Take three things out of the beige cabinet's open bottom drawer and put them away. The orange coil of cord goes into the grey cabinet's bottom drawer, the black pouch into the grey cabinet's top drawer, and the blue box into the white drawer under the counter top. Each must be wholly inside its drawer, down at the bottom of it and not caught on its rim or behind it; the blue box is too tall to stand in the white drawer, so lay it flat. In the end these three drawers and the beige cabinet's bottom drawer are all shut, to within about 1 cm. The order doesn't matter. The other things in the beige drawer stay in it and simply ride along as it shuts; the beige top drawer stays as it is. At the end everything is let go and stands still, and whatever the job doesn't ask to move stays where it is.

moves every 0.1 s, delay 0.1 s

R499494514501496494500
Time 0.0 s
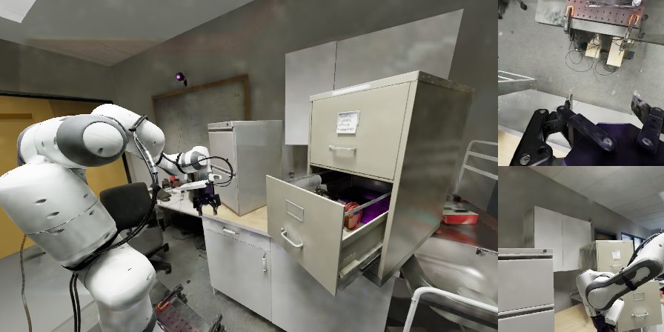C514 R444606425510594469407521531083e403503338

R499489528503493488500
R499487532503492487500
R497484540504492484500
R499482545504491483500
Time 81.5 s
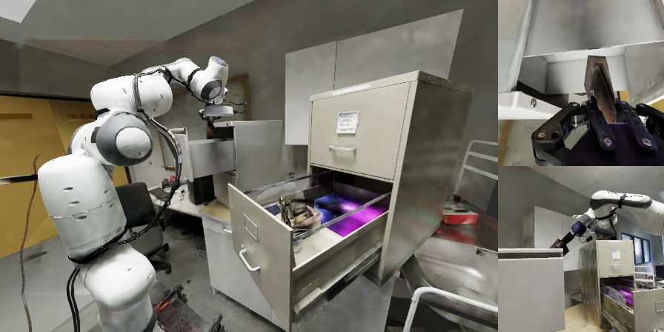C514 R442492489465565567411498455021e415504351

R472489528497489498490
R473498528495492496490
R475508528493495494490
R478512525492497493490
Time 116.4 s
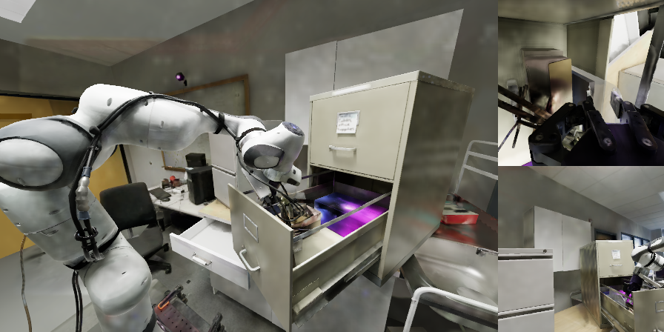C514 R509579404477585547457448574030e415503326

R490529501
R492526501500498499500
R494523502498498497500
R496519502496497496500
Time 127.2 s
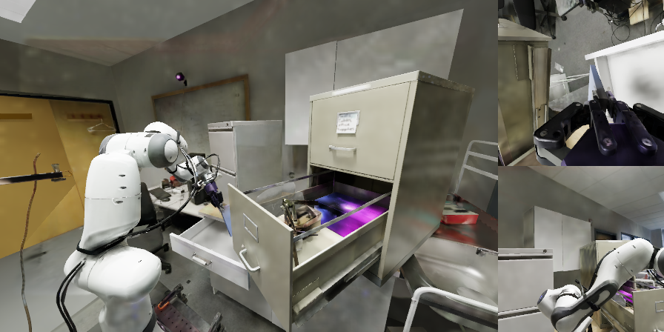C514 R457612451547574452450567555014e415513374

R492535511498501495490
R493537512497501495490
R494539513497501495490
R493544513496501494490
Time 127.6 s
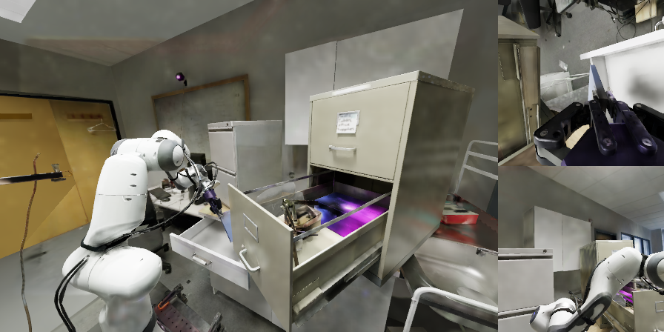C514 R455623453551570450452572550014e415518382

R494535510497501495490
R495537510496501494490
R496538510495501494490
R496542510494501493490
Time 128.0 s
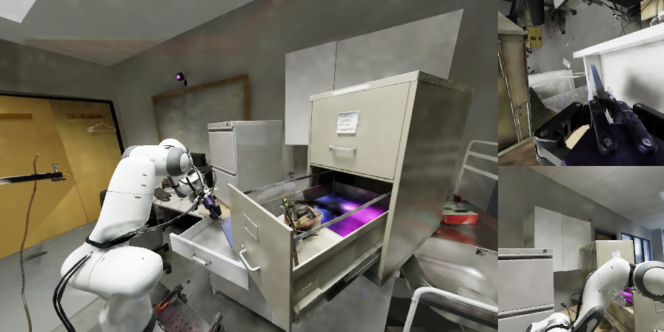C514 R453637457556564448454577545014e415526392

R497534508495501494490
R498536508495501493490
R498537508495501492490
R498541509494501492490
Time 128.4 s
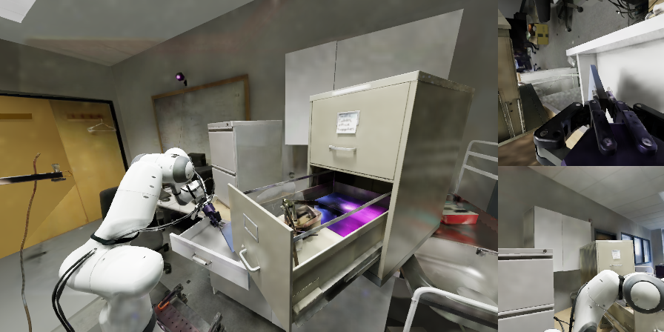C514 R452647459560559446456581540014e415534400

R498533507495501493490
R497536508495501493490
R498538509495501492490
R498541509494501492490
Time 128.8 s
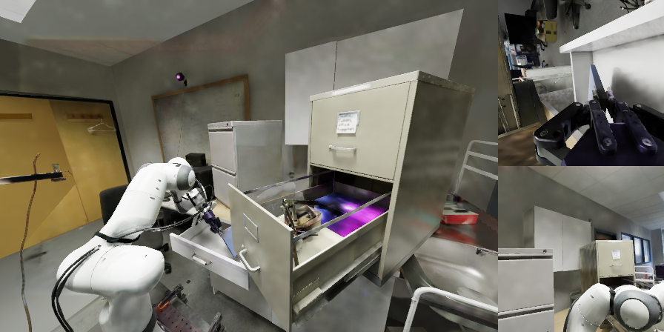C514 R452659461565551444460586533014e412547408

R498542507495502493490
R498541505497502495490
R499537504499503496490
R500531502500503497490
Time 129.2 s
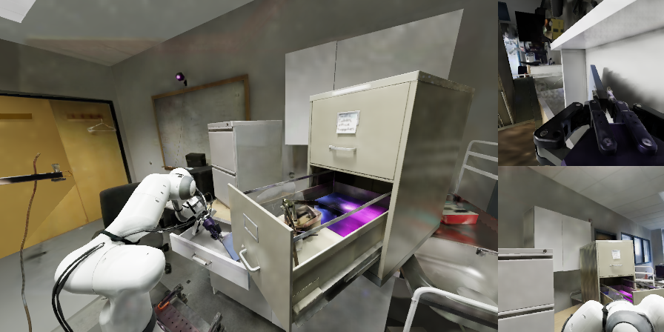C514 R451672463568546443464589528014e410559413

R501521501501503498490
R501517501501503498514
R500516500501503499500
R500517500501503499500
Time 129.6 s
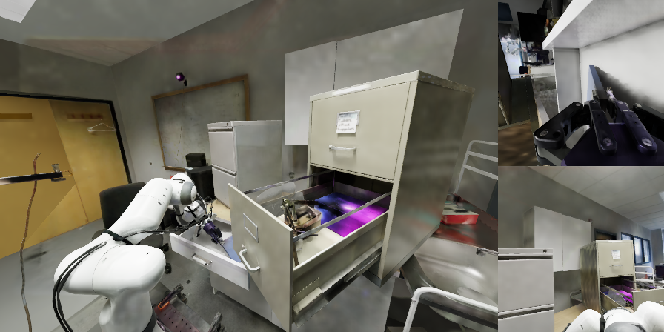C514 R451677463568545442465590528021e409566415

R500514498501503499496
R499513498501503499508
R499512498502502499510
R499512499502502499515
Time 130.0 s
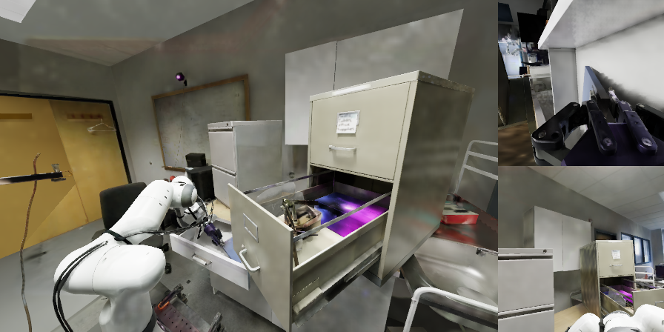C514 R451680463568544442465590527025e409569416

R499513499502502499507
R499513499
R499510499502502500500
R499508499502502500500
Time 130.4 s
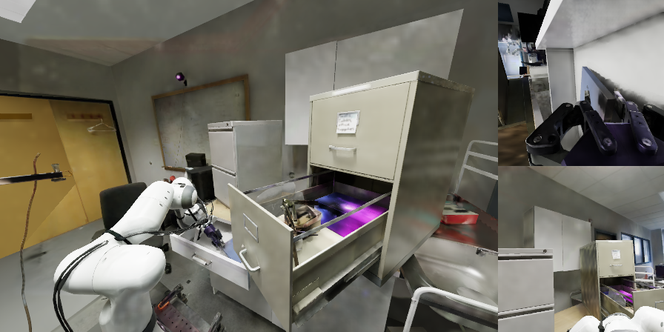C514 R451682463568544442465590527036e409570416

R500506499502502500500
R500505499502502500500
R500505499502502500500
R499505499
R499505499
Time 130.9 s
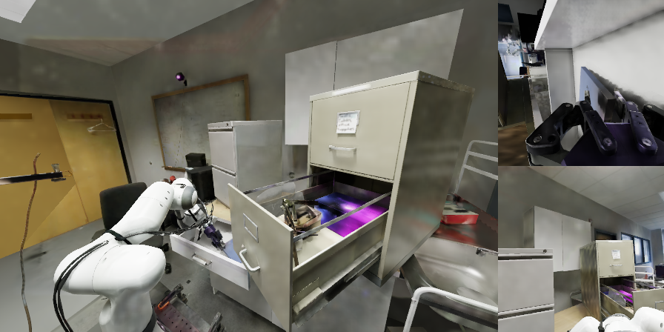C514 R451683463568544442466590528036e409571416

R499503499
R499502499
hold
hold
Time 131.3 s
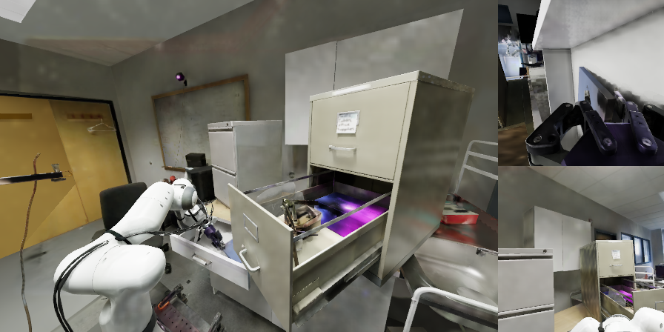C514 R451684463568544442466590529036e409572416

hold
hold
hold
hold
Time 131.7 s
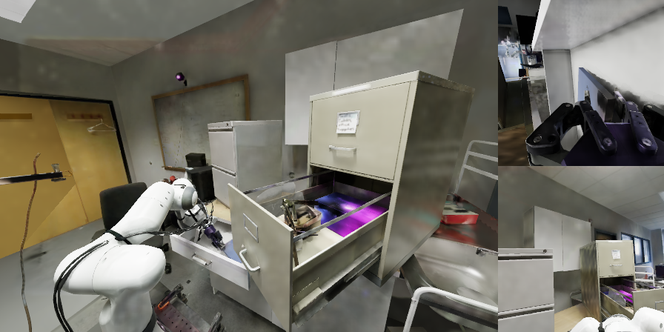C514 R451684463567545441466589529036e409572416

hold
R495498504505500506511
R490497508511500512511
R485493511515500517515
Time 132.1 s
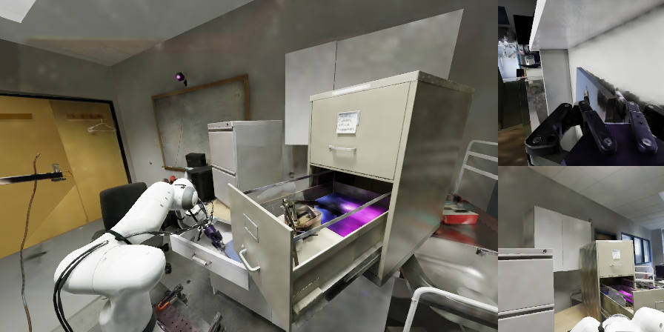C514 R450686465566548442464588532043e410570416

R482486509516500519507
R479478507516500520500
R477474505516500520500
R468465491511494513489
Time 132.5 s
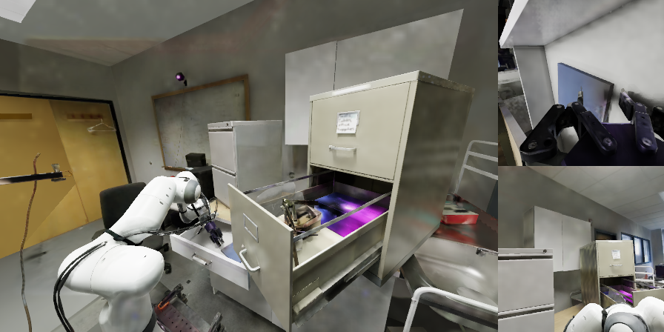C514 R446685472554569452449572546054e415560413

R461457477506487506489
R451450464502481499484
R447446458501477494492
R448443456501475490485
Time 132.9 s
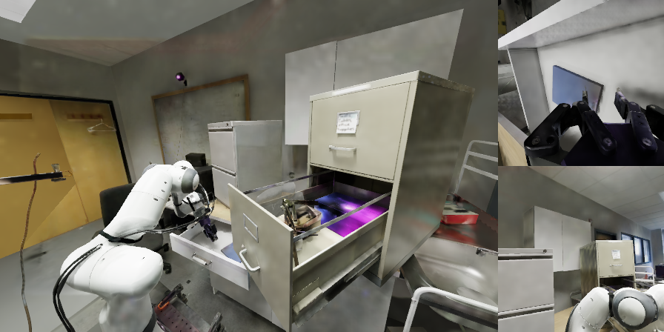C514 R435675471551577462439564547039e416545406

R451442455501475489492
R458451458501477490487
R465460460500479490493
R473468465500482491493
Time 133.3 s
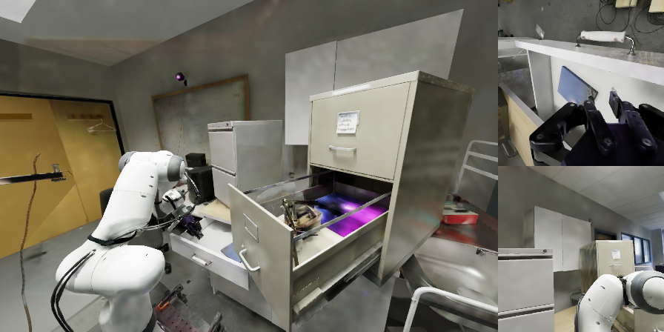C514 R417662462563573476434568533024e407530397

R474479467499482491500
R472486469499482490500
R472491471499483490500
R470498473499483490500
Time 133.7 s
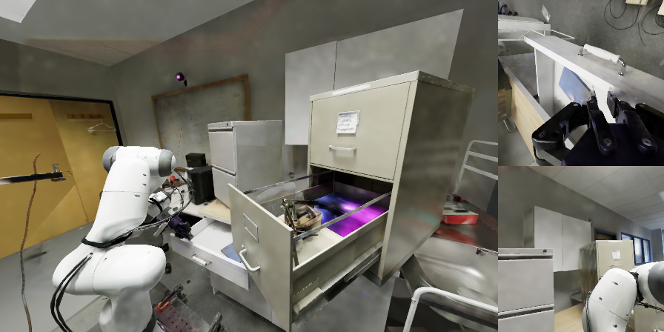C514 R404658453571569487434572520020e400525391

R469504476499482490500
R472506479499483491500
R476517489498482490492
R480526500498481489492
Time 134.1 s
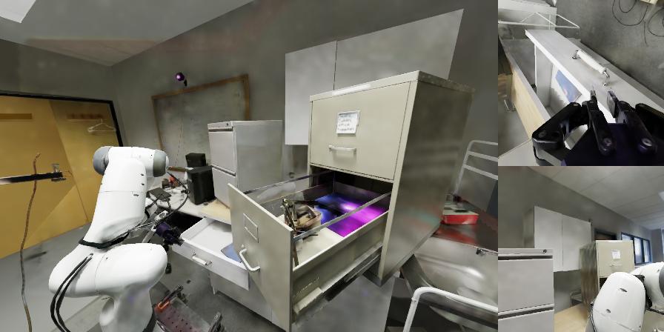C514 R394660448576565496435576510019e394525391

R487527505498484489493
R492532514498485489488
R496535523498486489488
R498534527498486490489
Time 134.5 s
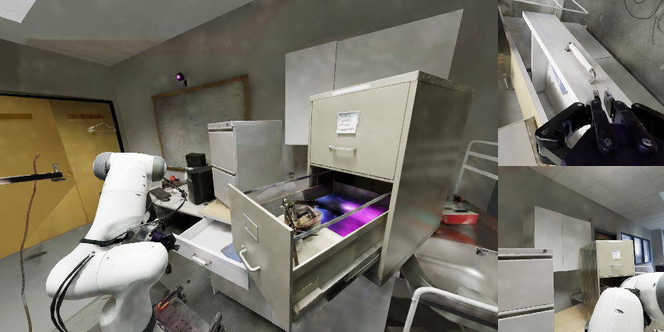C514 R389668448580560507440580498006e389532395

R502526527499489491500
R504517526499491492500
R506506525500493494500
R507500524500494495500
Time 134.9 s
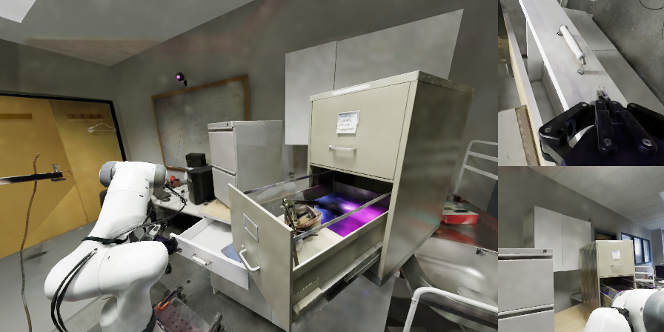C514 R390678455582555514445583493000e386540401

R510496525499493495500
R511495525499493495500
R516496532499490494500
R520497541500487494500
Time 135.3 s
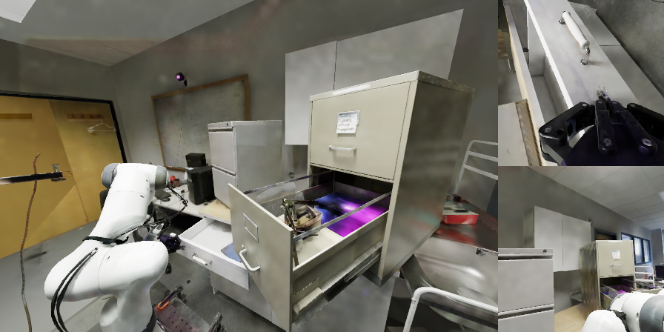C514 R392677460583554516447584492000e386542402

R519497539501488494500
R522497545501488495500
R523497548501487495500
R525497553501485494500
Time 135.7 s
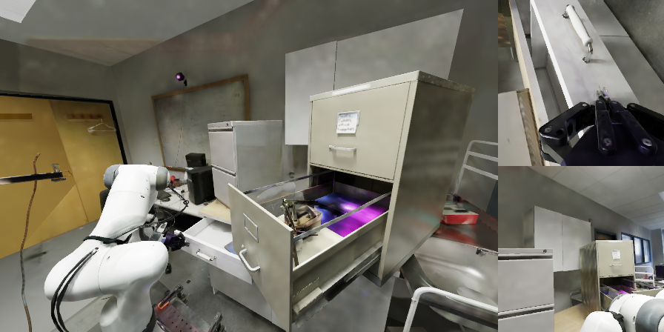C514 R398677470583550524451587489000e387544404

R520497544500488495500
R520497545500488495500
R521497547500487495500
R523497552501485494500
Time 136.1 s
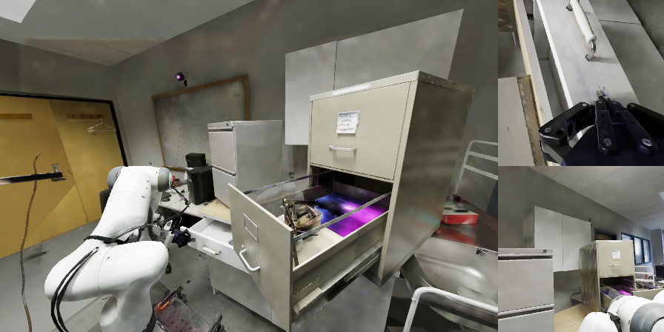C514 R404677480582547532455588486000e388546405

R519497545500488495500
R519496547500488495500
R520496548500487495500
R522496553501485495500
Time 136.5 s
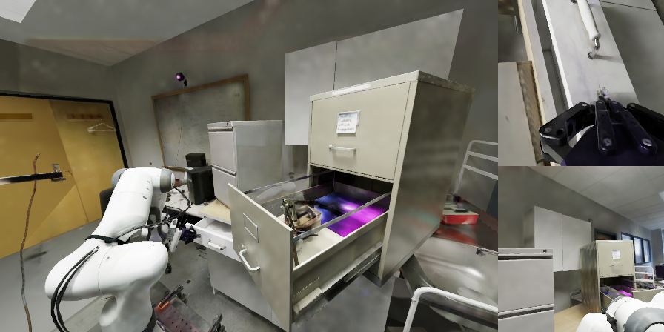C514 R409677489581544539459590483000e390548407

R517496545501487495500
R518496547501487495500
R518496549500487494500
R520496553500486494500
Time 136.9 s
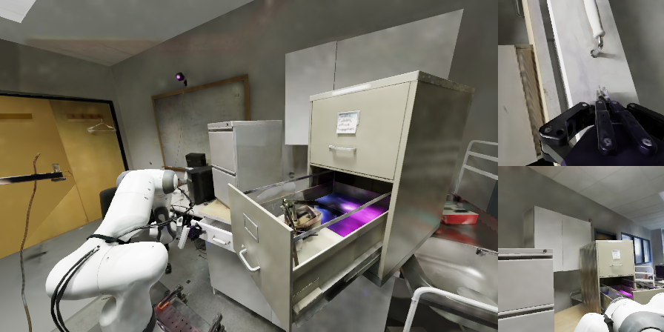C514 R416677500578541548464591481000e393551409

R515496545500488495500
R516496546501488495500
R514496545501488495500
R514497543501488495500
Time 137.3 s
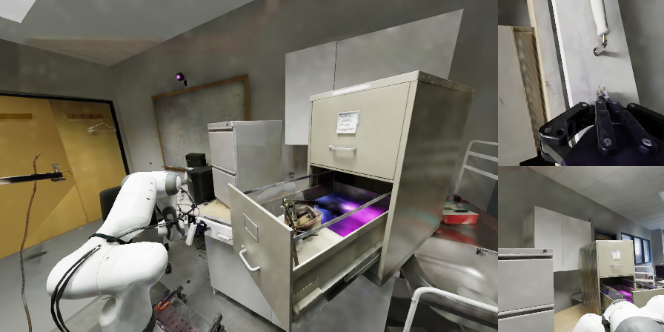C514 R421677511574538555468593480000e395554411

R512497541500489495500
R510497537500490495500
R505497529500492496500
R503497524499493497500
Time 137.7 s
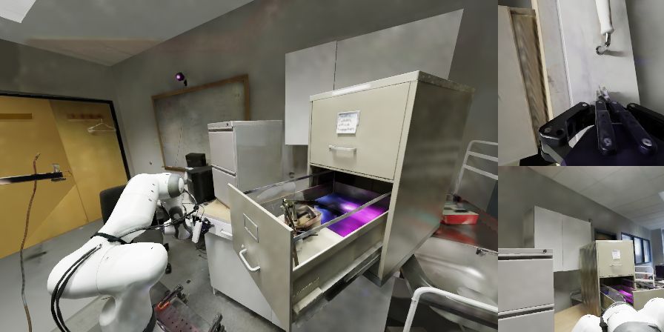C514 R426677518572535560471594479000e397557412

R501497521499494497500
R500497520499494497500
R501497520499494497500
R502498520499494497500
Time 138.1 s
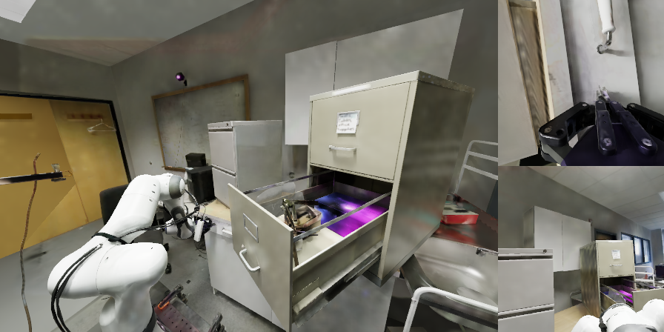C514 R426677521571535561472594479000e398558413

R502498520499494498500
R502498520499495498500
R502498520499495498500
R501498518499495497500
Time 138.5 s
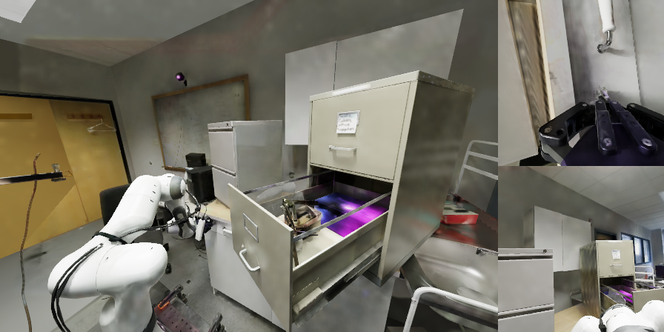C514 R428677523571535561472594479000e398559413

R501498517499495497500
R501498517499495497500
R501498517499495498500
R501498517499495498500
R501498517499495498500
R501498517499495498500
R501498517499495498500
R497494503498495499500
R493490489497495500500
R490486478496496502500
R495480465493497507500
R500474456490498511500
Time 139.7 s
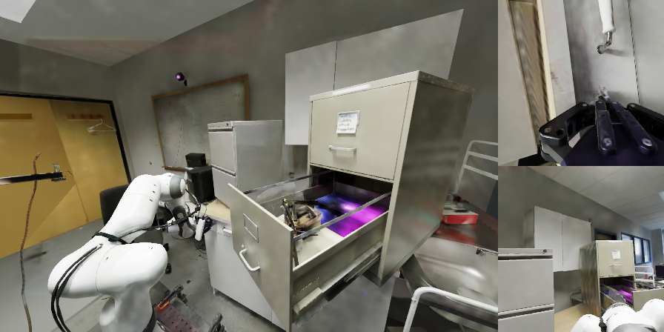C514 R427676521570536561472593477000e399557412

R505473454490499513500
R509470449488500515500
R510471445487500516500
R508473447487499514500
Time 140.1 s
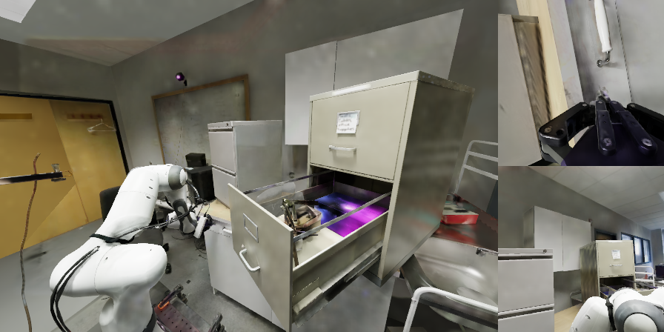C514 R429671512565550558459586471000e404544406

R507472446486499514500
R506473445486499514500
R505475449487499513500
R506474448487499513500
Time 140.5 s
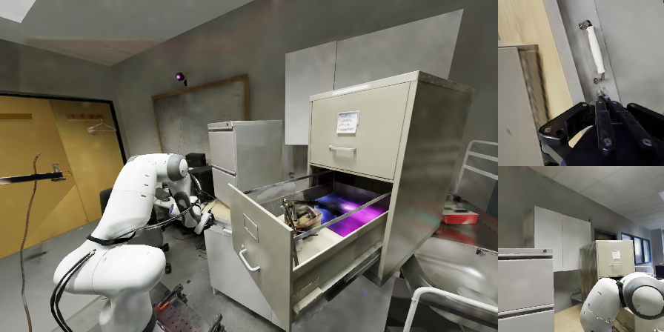C514 R433664501556566550445575463000e410532398

R506473447487499514500
R505475449488498513500
R507470444488499514500
R508467438488500515500
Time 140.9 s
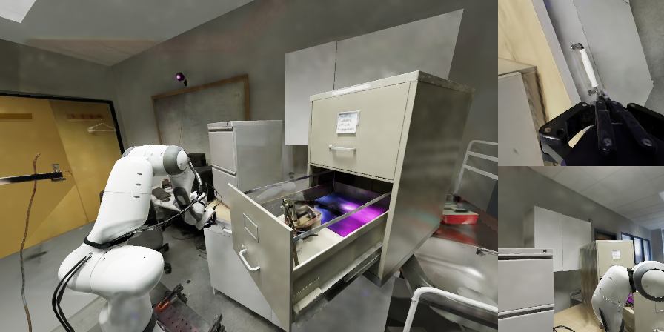C514 R438657488545580539432559456000e416521386

R509462433488502515500
R510458430489502515500
R509455429491503513500
R508454428492504512500
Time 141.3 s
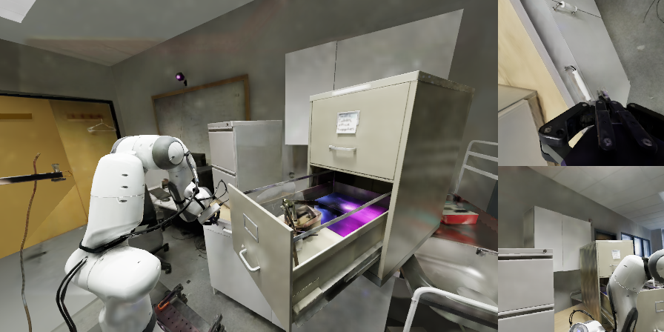C514 R442648476534590528421544456000e418513374

R508453427494505509500
R509453426495506507500
R510452425495508505500
R510451425496509504500
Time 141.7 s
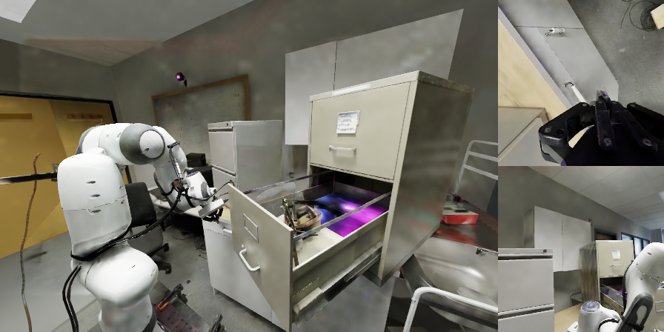C514 R448633458524595521411530464000e412505353

R510449426497511502500
R511448427498512501500
R511447428500514499500
R511446429501515498500
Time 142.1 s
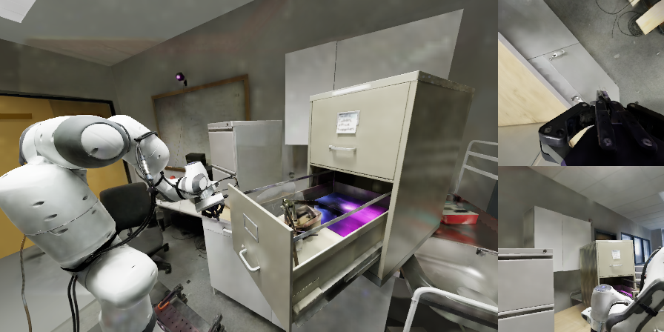C514 R453619443524596516407527476000e404503334

R511447429502516497500
R511447429502518497500
R511448430503519496500
R511449432503520496500
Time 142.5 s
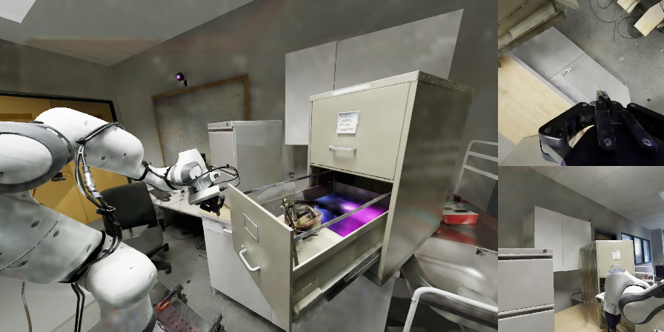C514 R459600424529595513405530496000e392508311

R512450433503520496500
R512451434503520497500
R513451435503520497500
R514450437503521497500
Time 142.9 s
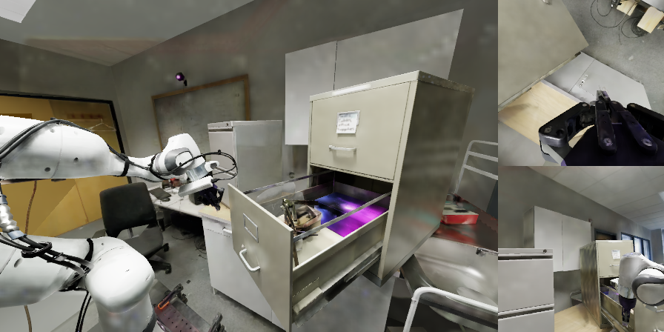C514 R463583407534593511407532517000e381518297

R517450439501521497500
R521451441500521497500
R529463452497519499500
R535474462495516500500
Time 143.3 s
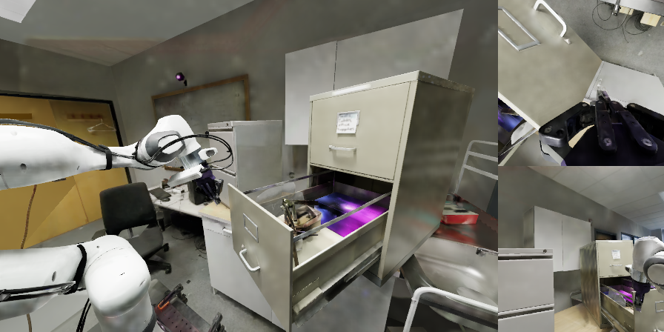C514 R468567391538592507413533537000e372524293

R533488479495511500500
R529497492495506500500
R525502501495503500500
R524503505496501499500
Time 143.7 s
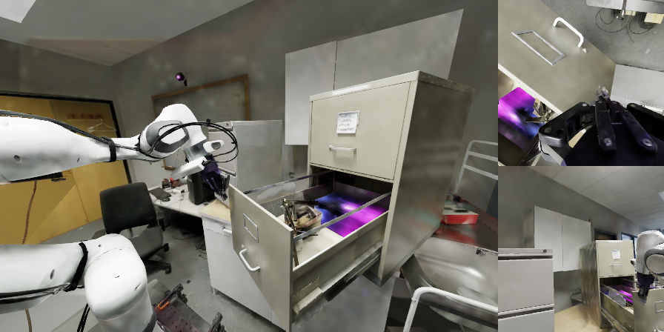C514 R476564387537593504416532543000e372522296

R525502507496501498500
R525502507497500498500
R530501509497500497500
R539501514498498495500
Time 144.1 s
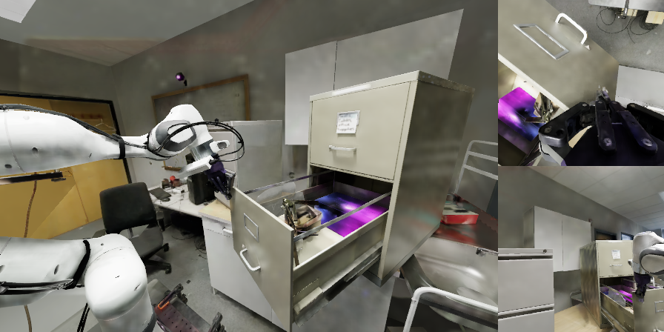C514 R479564389537593502416532543000e375518299

R551501521499497493500
R561501526500496491500
R564501528500495491500
R566501529500495491500
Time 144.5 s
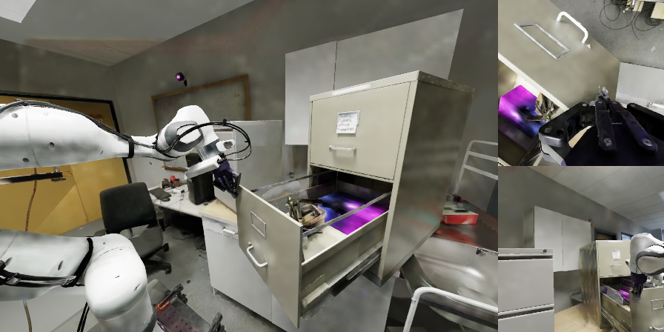C514 R488564394540591505416535542000e379515303

R567500529499494491500
R567500529499493491500
R556500523498494492500
R556500523498494492500
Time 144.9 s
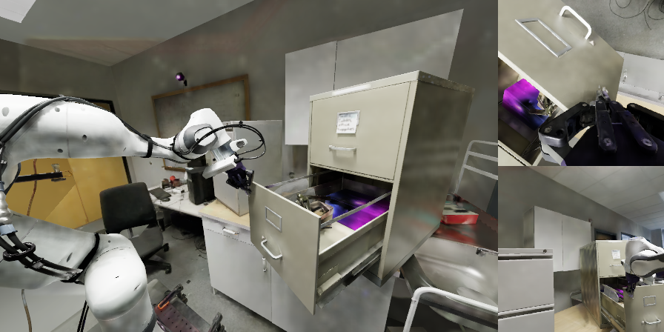C514 R499564400544589508417538540000e386510309

R557500524498494492500
R560500526499494492500
R553499522498494492500
R556499523498494492500
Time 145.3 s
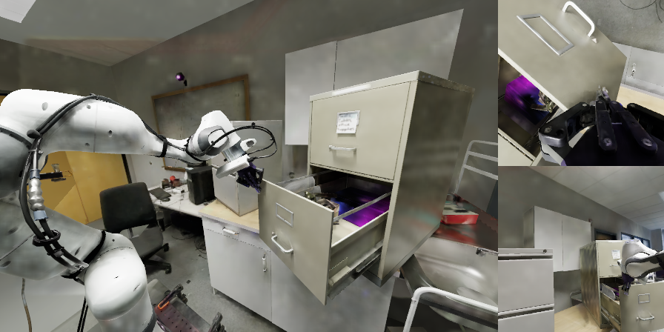C514 R511564406548587511417541538000e393506317

R558499524498494491500
R561499527499493491500
R554499523499494492500
R556499524499494491500
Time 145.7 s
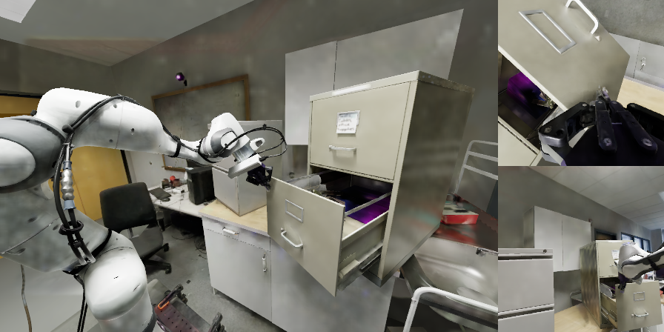C514 R520564411551585513418544536000e399504322

R558499525498494491500
R562499527498493490500
R554498523498494491500
R557498524499494491500
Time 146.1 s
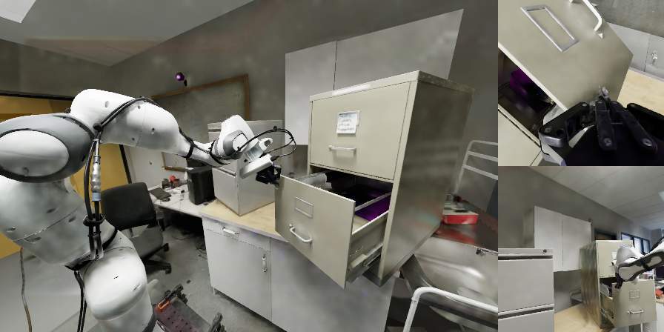C514 R530565417554582516419547534000e406503329

R559498525499494491500
R562498527499494491500
R554498523499494492500
R556498524499494492500
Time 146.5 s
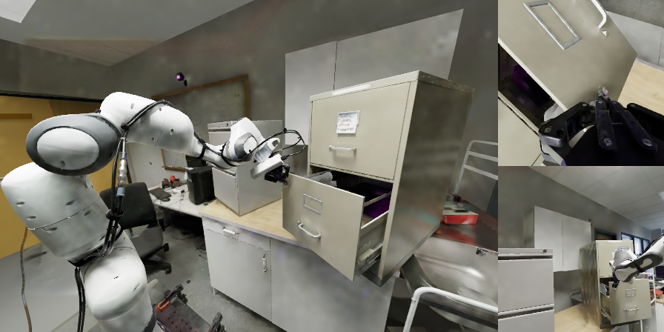C514 R541565423558579519420551531000e413503336

R558498526499494491500
R562498527500494491500
R554497523500495492500
R557497525500495491500
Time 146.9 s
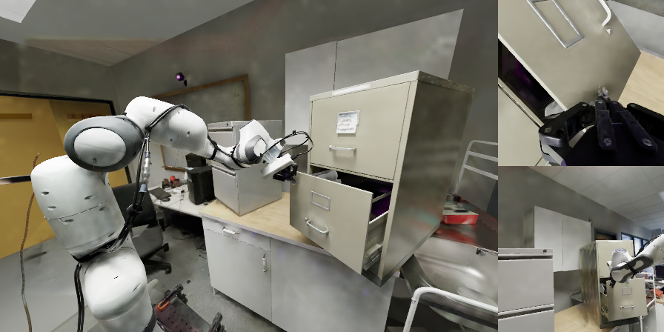C514 R551565428561577522421554529000e420504343

R559497526500494491500
R562497528500494491500
R554497524500495491500
R555497524499495491500
